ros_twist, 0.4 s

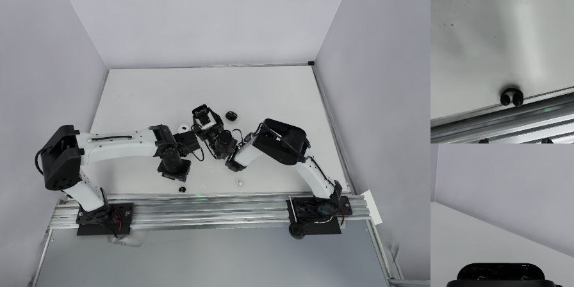R 350 35 141, 91 41 11, 38 -90 23, 68. L 108 125 85, -13 -4 -99, -29 -95 8, 38. Camera -197 -12 876, 49 0 -87, -3 -100 -2

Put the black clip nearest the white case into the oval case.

right_twist: {linear: {x: 0.000, y: 0.000, z: 0.000}, angular: {x: 0.00, y: 0.00, z: 0.00}}
right_gripper: {position: 0.057}
left_twist: {linear: {x: -0.001, y: -0.013, z: -0.025}, angular: {x: 0.05, y: 0.02, z: -0.03}}
left_gripper: {position: 0.038}
